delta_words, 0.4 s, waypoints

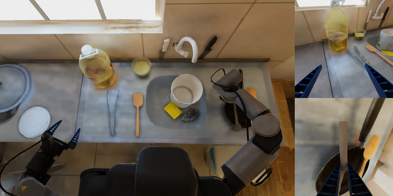R 483 952 285, 50 86 -2, 85 -49 16, 15. L -409 817 114, 37 27 89, 92 1 -39, 101. Camera 999, -3 95 30, 100 3 0

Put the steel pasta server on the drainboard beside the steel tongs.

R left 12 up 41 near 2 tipnear 1 close 15
